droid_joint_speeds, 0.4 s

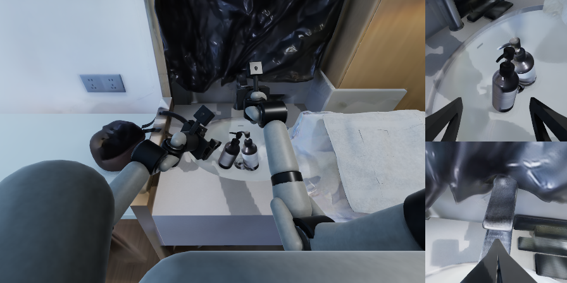R joints -2 -14 -10 -104 -13 42 -3, 699 -57 141, 93 15 -34, 15 -99 -1, 0. L joints 3 37 -17 -127 10 33 -25, 547 61 71, 63 -63 -46, -75 -65 -13, 67. Torso joints 648. Base. Camera 65 59 538, 70 0 -71, 0 -100 0

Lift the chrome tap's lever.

[-0.16, -0.07, 0.10, 0.24, -0.01, -0.06, -0.02, 1.00, 0.00, 0.00, 0.00, 0.00, 0.00, 0.00, 0.00, 0.25, 0.000, 0.000, 0.000, 0.000]
